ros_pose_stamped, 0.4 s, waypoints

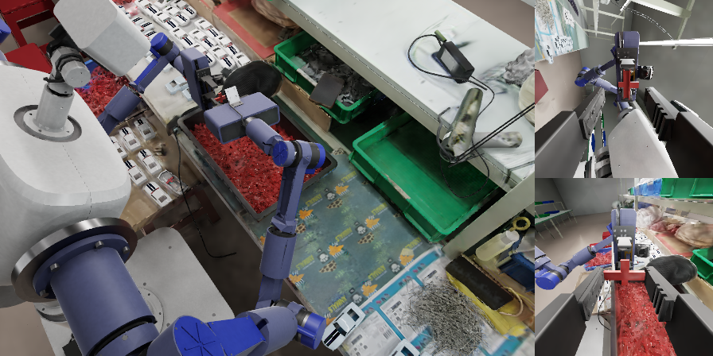R 405 76 346, 9 94 -34, 99 -12 -8, 37. L 410 123 327, -8 -94 32, 11 31 94, 37. Camera 111 -485 1023, 31 40 -86, 80 -61 1
right_pose: {position: {x: 0.4055, y: 0.0762, z: 0.3461}, orientation: {x: -0.628, y: -0.524, z: -0.409, w: 0.405}}
right_gripper: {position: 0.0367}
left_pose: {position: {x: 0.4095, y: 0.1227, z: 0.3269}, orientation: {x: 0.582, y: -0.003, z: -0.068, w: 0.810}}
left_gripper: {position: 0.0370}

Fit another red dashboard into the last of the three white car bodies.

right_gripper: {position: 0.0315}
left_pose: {position: {x: 0.4073, y: 0.0944, z: 0.3406}, orientation: {x: 0.576, y: -0.001, z: -0.074, w: 0.814}}
left_gripper: {position: 0.0361}
